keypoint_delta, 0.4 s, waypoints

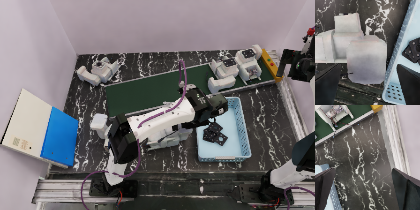R 487 706 557, 19 72 67, 96 0 -28, 89. L 70 801 407, -20 83 52, 97 9 22, 85. Camera 968, -4 85 52, 100 5 0

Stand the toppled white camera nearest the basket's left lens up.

R500500500496500501504500499 L498519507495502497503498503
